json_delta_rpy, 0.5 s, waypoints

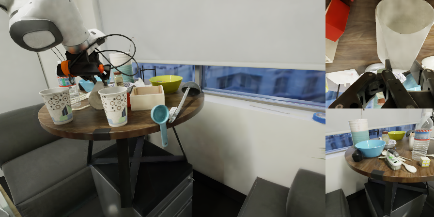R 474 26 98, 49 34 -81, -58 82 -1, 35. Camera 72 -587 246, 74 55 -37, 58 -81 -5

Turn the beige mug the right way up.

{"arm": {"position": {"x": 0.5, "y": 2.2, "z": 9.9}, "rotation": {"roll": 0.1, "pitch": 0.9, "yaw": -1.1}, "grip": 0.00}}
